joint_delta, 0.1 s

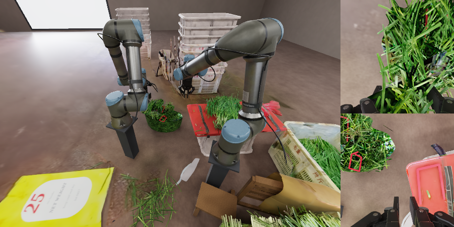R joints -34 -106 -112 -53 91 42, 401 3 116, 1 -1 -100, 24 -97 1, 20. L joints -63 -117 -136 -18 91 28, 419 426 -50, 0 0 -100, -2 -100 0, 72. Camera -533 -241 745, 70 29 -65, 38 -92 0

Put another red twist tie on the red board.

R541362594546503600499 L500500500500500500461
